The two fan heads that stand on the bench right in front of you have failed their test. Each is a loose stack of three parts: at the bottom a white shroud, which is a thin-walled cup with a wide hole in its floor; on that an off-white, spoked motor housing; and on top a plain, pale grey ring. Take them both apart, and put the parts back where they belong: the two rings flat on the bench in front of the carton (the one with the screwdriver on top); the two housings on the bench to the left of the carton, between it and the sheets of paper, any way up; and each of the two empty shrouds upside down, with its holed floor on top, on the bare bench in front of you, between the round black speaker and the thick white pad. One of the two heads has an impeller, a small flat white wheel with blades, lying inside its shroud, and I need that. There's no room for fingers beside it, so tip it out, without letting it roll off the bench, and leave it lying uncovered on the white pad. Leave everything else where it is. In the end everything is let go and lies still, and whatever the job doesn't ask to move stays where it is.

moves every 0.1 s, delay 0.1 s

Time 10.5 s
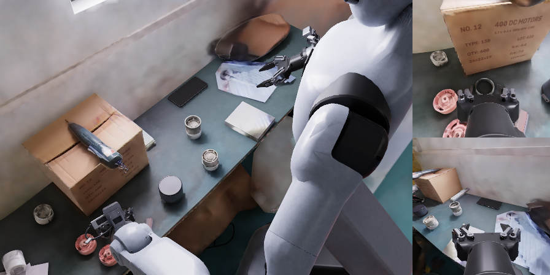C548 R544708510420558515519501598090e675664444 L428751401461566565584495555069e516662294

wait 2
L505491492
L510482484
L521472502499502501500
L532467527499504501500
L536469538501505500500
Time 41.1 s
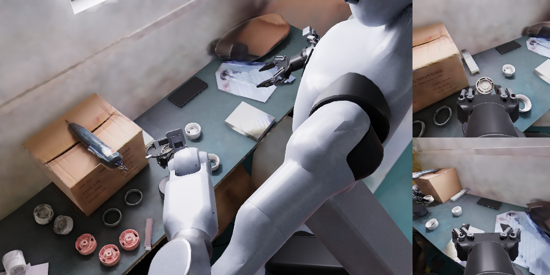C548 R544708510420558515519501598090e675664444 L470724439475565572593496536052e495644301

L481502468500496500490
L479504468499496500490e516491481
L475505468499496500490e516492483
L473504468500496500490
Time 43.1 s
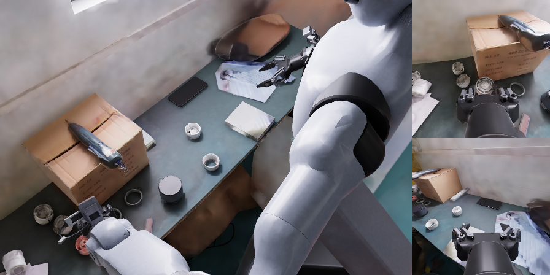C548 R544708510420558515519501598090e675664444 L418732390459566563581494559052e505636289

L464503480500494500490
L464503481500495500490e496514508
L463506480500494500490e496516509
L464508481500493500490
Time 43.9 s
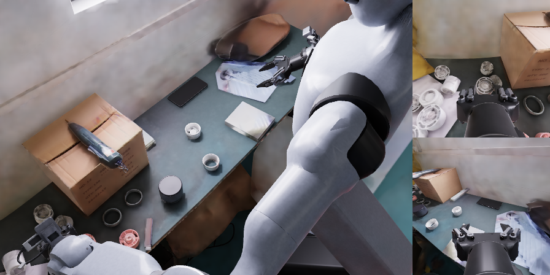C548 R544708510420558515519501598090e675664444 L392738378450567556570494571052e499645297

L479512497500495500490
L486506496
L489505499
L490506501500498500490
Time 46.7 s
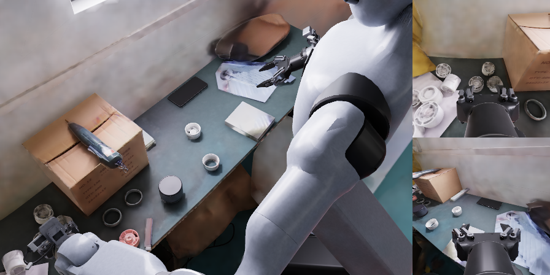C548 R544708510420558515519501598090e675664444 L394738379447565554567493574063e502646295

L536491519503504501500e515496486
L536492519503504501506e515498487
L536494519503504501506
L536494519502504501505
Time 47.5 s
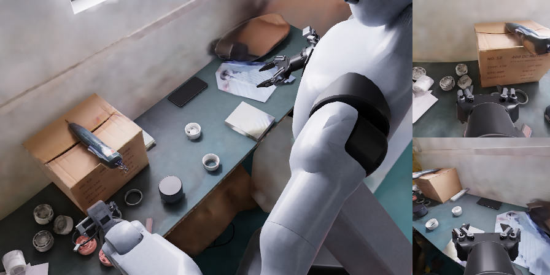C548 R544708510420558515519501598090e675664444 L420731393450558564574491566069e510642287

L537500518502504501500
L537499519503504501500
L537500518503504501500e509503496
L538500518502505501500e509505496
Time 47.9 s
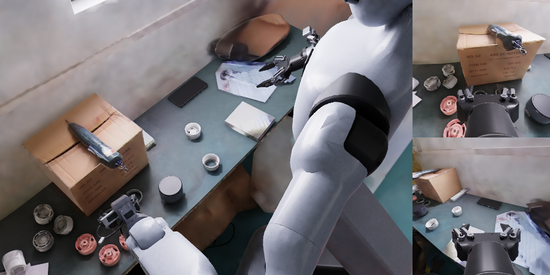C548 R544708510420558515519501598090e675664444 L433731400451554568578491562069e512641285

L536499519503504501500
L536498521504504501500
L537499520503505501500
L538500519503505501500
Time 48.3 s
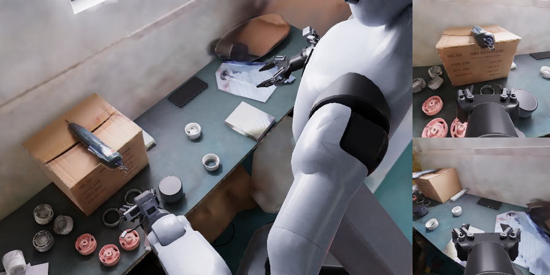C548 R544708510420558515519501598090e675664444 L446730407454550573581491557069e514642284

L537499520504505501500
L538499520504505501500
L537499519503505501500
L538499519503505501500
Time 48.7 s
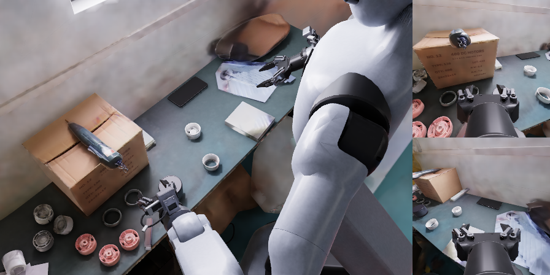C548 R544708510420558515519501598090e675664444 L458729413457546578585491552069e515644284

L538498519504506501500e509512500
L538498518504506501500e510513500
L535497518505505502500
L535497519505506502500
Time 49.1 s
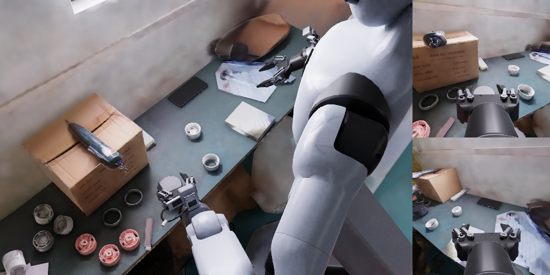C548 R544708510420558515519501598090e675664444 L473728421462540584589492544069e518648284

L536499518505507501500
L536501518505507502500
L536505519506508503500
L534508518506508503500
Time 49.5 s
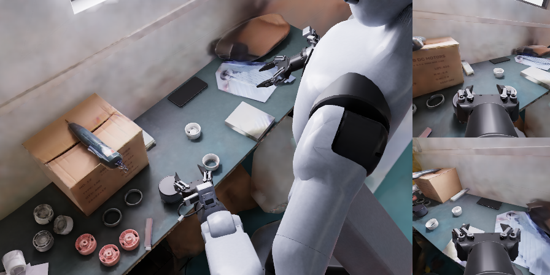C548 R544708510420558515519501598090e675664444 L487727429470532590594493534069e520653286

L519507509503504501500
L515509508503504501500e508515505
L516510511504506502500e509518507
L516512511504506502500
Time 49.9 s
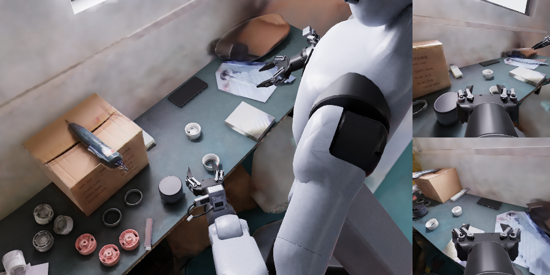C548 R544708510420558515519501598090e675664444 L496729434477525594597495525069e522659288

L511509508503504502500
L509509506502503502500
L509507506502503501500
L506505504
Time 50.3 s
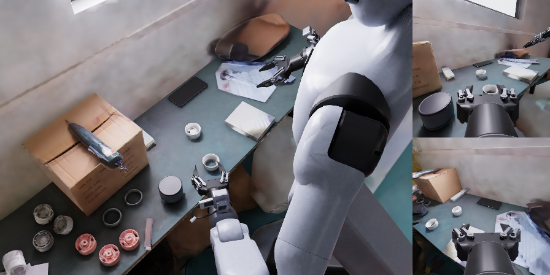C548 R544708510420558515519501598090e675664444 L500732437482520596598497519069e524665291

L505504504501502501500
L505503504502503501500
L505504504
L504504503501502501500
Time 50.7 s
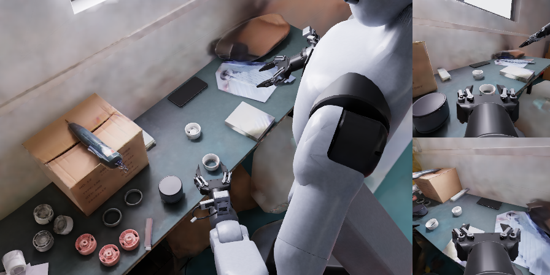C548 R544708510420558515519501598090e675664444 L502734439485518597599498516069e524667292

L505503504502502501500
L503503503
L502502502
hold
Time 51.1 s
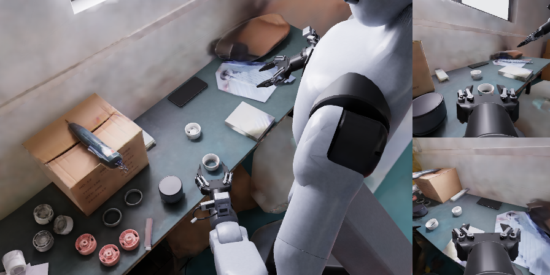C548 R544708510420558515519501598090e675664444 L504735440487516598599498514069e524669294

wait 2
L500511511
L499521522
L500522523
L499519518
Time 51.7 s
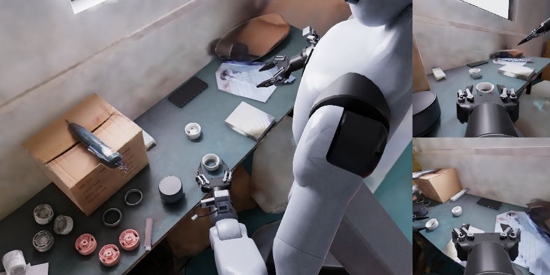C548 R544708510420558515519501598090e675664444 L504739445487515598599498514069e524674298

L499512509499501500476
L499505503499501500476
L498502499500500500482e504502499
L499501499500500500491e505502499
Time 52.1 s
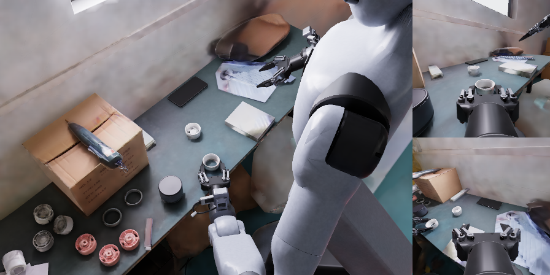C548 R544708510420558515519501598090e675664444 L504743449488516598599498513055e525678302

L499479497500500500491
L500456495500500500491
L500462497
L502482501
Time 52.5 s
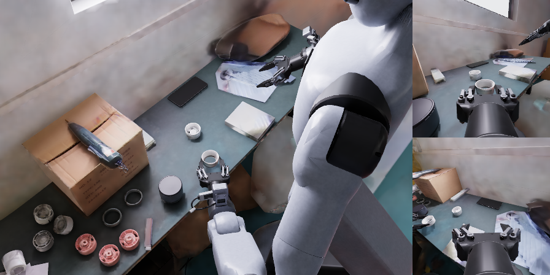C548 R544708510420558515519501598090e675664444 L503735448488516598599498513055e524674298

L501498500
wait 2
L509498512499502508490
L518496524498505516490
L524493532498507517490
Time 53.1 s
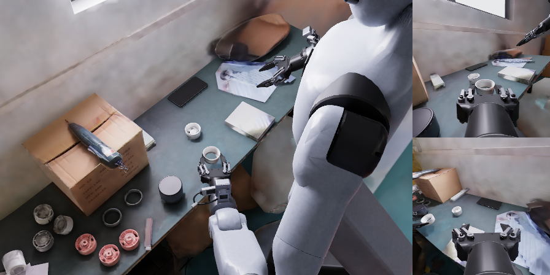C548 R544708510420558515519501598090e675664444 L505733450488517598599507510055e524674299

L522493532498506517490
L521493531499506518490
L522494529499506516490e505517518
L514496519499504510490e505512512
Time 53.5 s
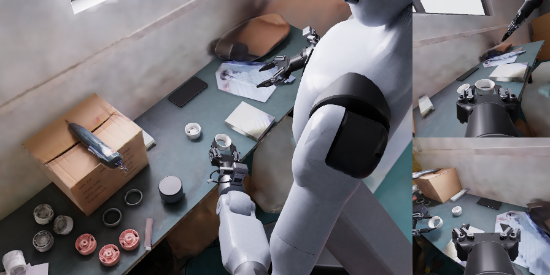C548 R544708510420558515519501598090e675664444 L514731462493518598595533501055e524680305

L505496509499505524490
L500499502498507542490
L499500501497508547490
L500503499496508547490
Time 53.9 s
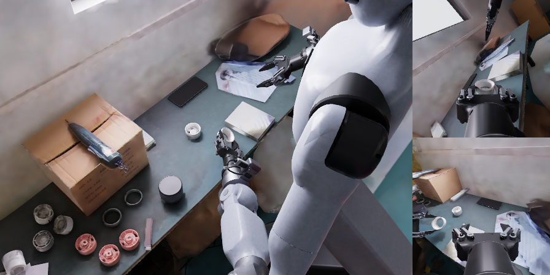C548 R544708510420558515519501598090e675664444 L517730466494517598571570492055e523682308

L499501499497509547490e494497501
L500501499497509547490e495498501
L496502499497507547490
L499501500497508547490
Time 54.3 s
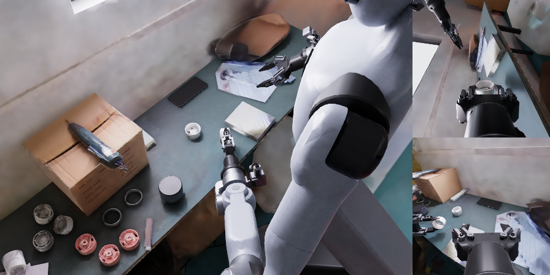C548 R544708510420558515519501598090e675664444 L517730466494517598507598484055e520680309

L500502500496509547490
L499502499496508547490
L498501499497508547490
L500500500497509547490
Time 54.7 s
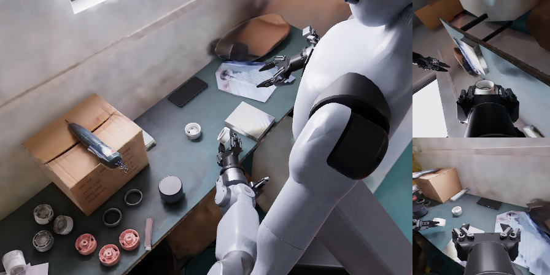C548 R544708510420558515519501598090e675664444 L517730466494517598440578483055e514678310

L499501500497508548490e494497501
L499501499497508548490e497498500
L499510500501505533490
L498516501505502518490
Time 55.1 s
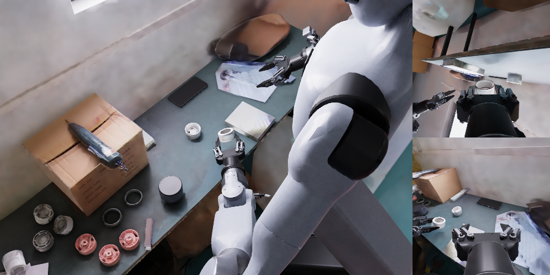C548 R544708510420558515519501598090e675664444 L517730466495517598404527490055e511676311

L498519501504500510490
L500517500503500508490
L500513501504501508490
L500513501503501507490e511511506
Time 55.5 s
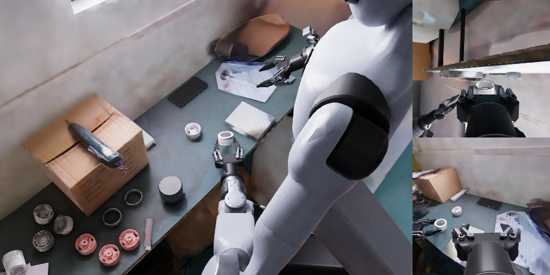C548 R544708510420558515519501598090e675664444 L517734466494508600400506494055e513680315

L499509500501500504490e510508503
L498506499
L499505499
L500506498
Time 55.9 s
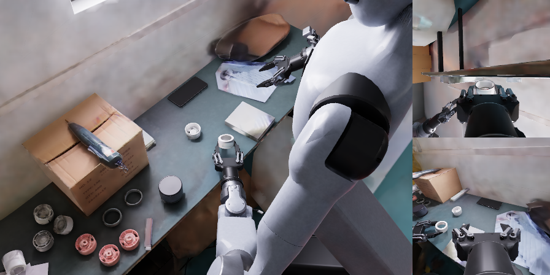C548 R544708510420558515519501598090e675664444 L517738466494506600400501494055e515683316

L500504499
L500504499
L500504499
L501503500500500500514
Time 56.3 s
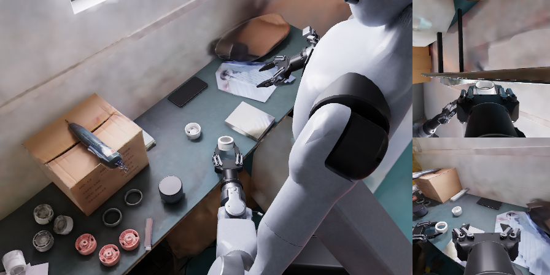C548 R544708510420558515519501598090e675664444 L516739465494506600400501494055e516683316

L501501500500500500513
L501499501500500500511
hold
hold
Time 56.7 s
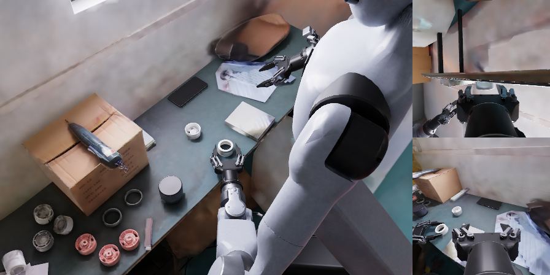C548 R544708510420558515519501598090e675664444 L516740465494506600400501494067e516682316

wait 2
L500476498496499496500
L500452496493499492500
L501443498496500492500
L502453500498500492500
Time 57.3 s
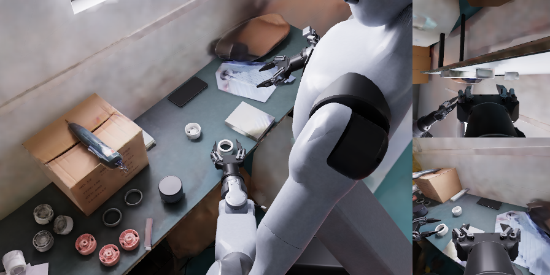C548 R544708510420558515519501598090e675664444 L516730464494514599401508493067e514678310

L501477499500496472500
L500489500503493453500
L500498500504491447500e518509495
L499499500504491447500e521511495
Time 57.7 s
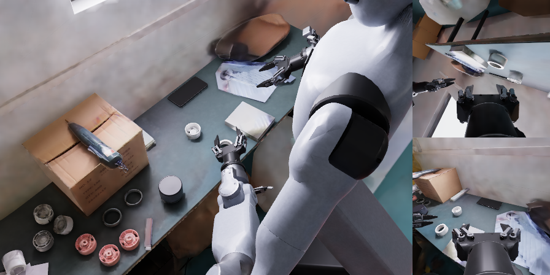C548 R544708510420558515519501598090e675664444 L517722463495516598412545488067e513674306

L499498501504491446500
L498498501504491446500
L499498501504490446500
L499499501504491447500
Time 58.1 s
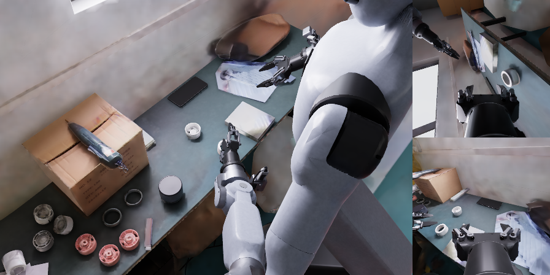C548 R544708510420558515519501598090e675664444 L516722463495517598484597483067e521678304

L500498501504491447500
L498499500504490446500e526511498
L500499500504491446500e528511498
L498498500504491446500
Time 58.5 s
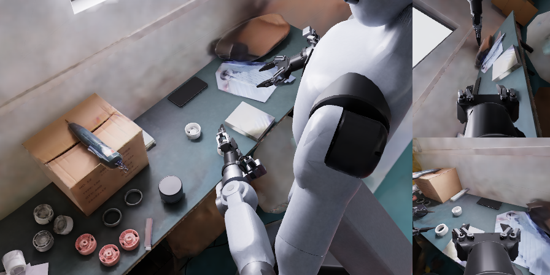C548 R544708510420558515519501598090e675664444 L517723463495516598561579490067e529681304

L494498501503492462500
L493499503503494477500
L489502505502494481500
L483506505501494481500
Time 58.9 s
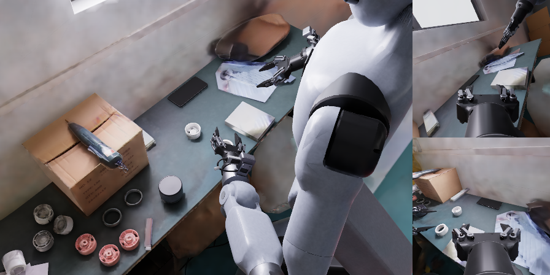C548 R544708510420558515519501598090e675664444 L515722464493515599593538501067e534684304

L474509508501494483500
L467510510502495484500e503513517
L463511511501496487500e501513519
L465512509500496491500
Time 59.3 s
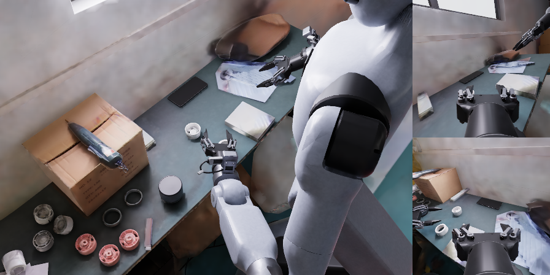C548 R544708510420558515519501598090e675664444 L506725468490515598599513507067e536688309

L471511508500497494500
L478510506500498495500
L483507504500498496500
L487506504500498497500
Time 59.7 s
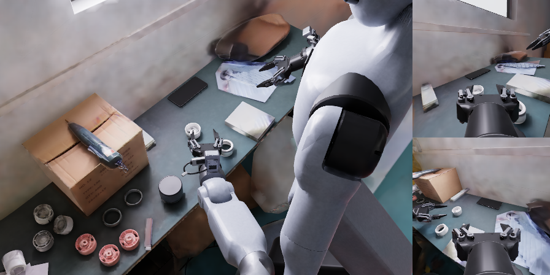C548 R544708510420558515519501598090e675664444 L497729470489516598599504511067e534691314

L489506504
L490506503500499498500
L491504502
L492504502
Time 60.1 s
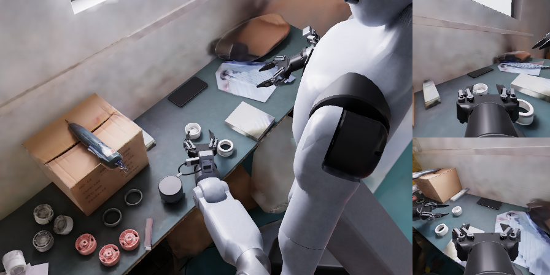C548 R544708510420558515519501598090e675664444 L493731472488516598599501512067e533692317

L492503502500499499500
L492503502500499498500
L493503503
L494503502
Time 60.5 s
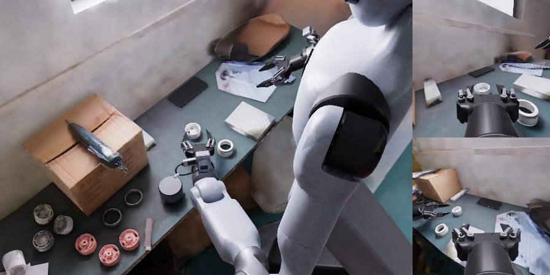C548 R544708510420558515519501598090e675664444 L491732473488516598599499513067e533692318

L497502501
hold
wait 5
L497509511
L494518523
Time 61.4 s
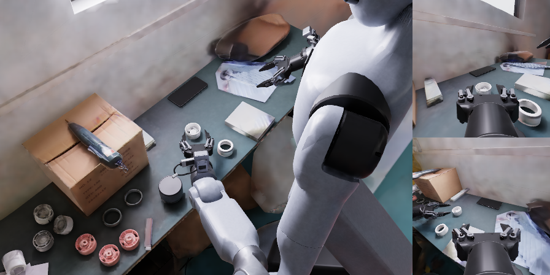C548 R544708510420558515519501598090e675664444 L490733474487516598599499513067e532693320

L495522526
L496521523
L498514512500500499478
L500507504500500499478
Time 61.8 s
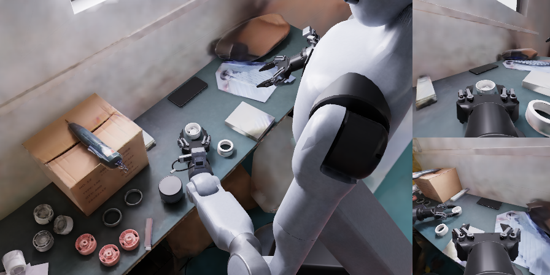C548 R544708510420558515519501598090e675664444 L488739483487516598599499513065e531696330

L500504499499500500484
L501502499499500500493
L501480497500500500493
L501457495500500500493
